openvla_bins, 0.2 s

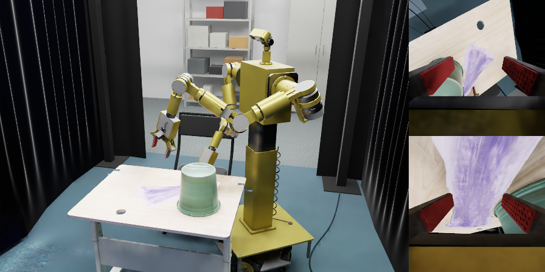R -45 258 1998, -43 90 -2, 51 22 -83, 82. L -205 74 1690, -29 81 51, -70 -55 46, 81. Camera 959, 0 -94 -34

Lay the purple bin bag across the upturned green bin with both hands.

128 129 128 128 128 128 255 128 128 128 128 128 128 254
